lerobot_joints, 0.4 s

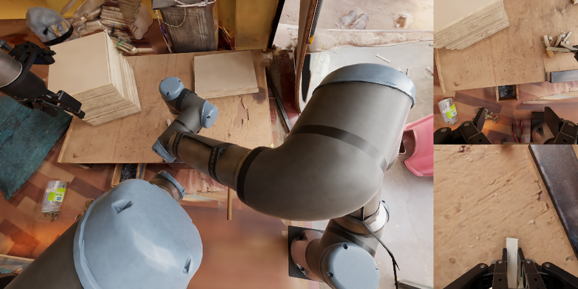R joints -28 -124 -92 -53 90 172, 420 212 27, 0 0 -100, -94 34 0, 19. L joints -35 -68 -108 -94 90 54, 297 502 331, -1 0 -100, 2 -100 0, 88. Camera 81 -4 767, 36 11 -93, 13 -99 -7
{"right_j1.pos": -27.5, "right_j2.pos": -124.2, "right_j3.pos": -92.4, "right_j4.pos": -53.3, "right_j5.pos": 89.7, "right_j6.pos": 172.2, "right_grip.pos": 21, "left_j1.pos": -35.0, "left_j2.pos": -67.9, "left_j3.pos": -107.9, "left_j4.pos": -94.3, "left_j5.pos": 90.5, "left_j6.pos": 53.9, "left_grip.pos": 100}

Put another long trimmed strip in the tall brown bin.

{"right_j1.pos": -27.6, "right_j2.pos": -121.6, "right_j3.pos": -91.1, "right_j4.pos": -57.3, "right_j5.pos": 89.7, "right_j6.pos": 172.1, "right_grip.pos": 0, "left_j1.pos": -35.0, "left_j2.pos": -67.9, "left_j3.pos": -107.9, "left_j4.pos": -94.3, "left_j5.pos": 90.5, "left_j6.pos": 53.9, "left_grip.pos": 100}
